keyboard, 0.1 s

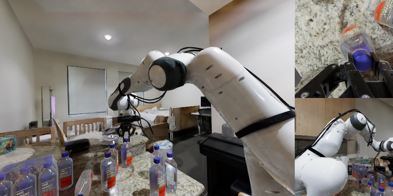R -149 287 790, 0 100 0, -96 0 -28, 31. Camera 455, 0 0 100, 100 3 0

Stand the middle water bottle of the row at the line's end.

> d1 r14 s2 x31
